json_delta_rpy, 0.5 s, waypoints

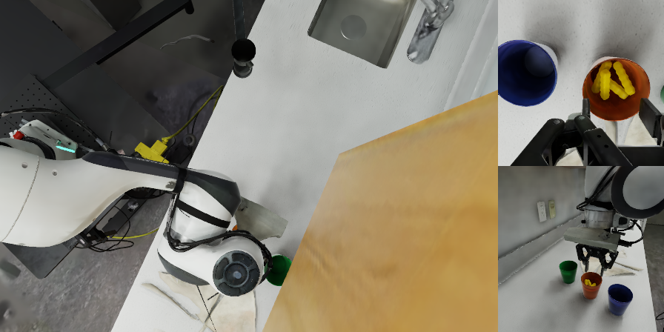R 549 239 113, 0 0 -100, 97 25 0, 54. Camera 480 344 966, -5 5 -100, 74 68 0

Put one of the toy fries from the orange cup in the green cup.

{"arm": {"position": {"x": -1.5, "y": 8.2, "z": -57.8}, "rotation": {"roll": 0.5, "pitch": 0.0, "yaw": 3.9}, "grip": 0.23}}
